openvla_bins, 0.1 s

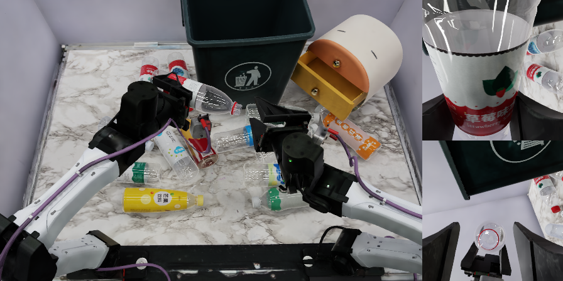R 112 -64 817, -15 -78 60, -8 62 78, 65. L -89 -129 854, 51 -53 68, -13 73 67, 52. Camera 974, 0 -48 -87

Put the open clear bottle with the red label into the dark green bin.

128 128 128 128 128 128 183 128 128 128 128 128 128 106
